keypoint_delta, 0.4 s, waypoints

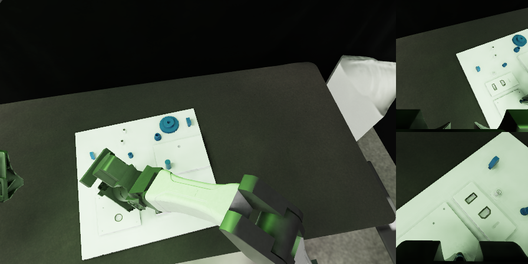R -190 788 258, -52 81 27, 46 0 89, 9. L -407 619 240, 13 73 68, 99 -3 -16, 35. Camera 827, 0 86 51, 100 0 0

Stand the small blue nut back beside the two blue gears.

R504454503503499510495499494 L500500500496500501505500499
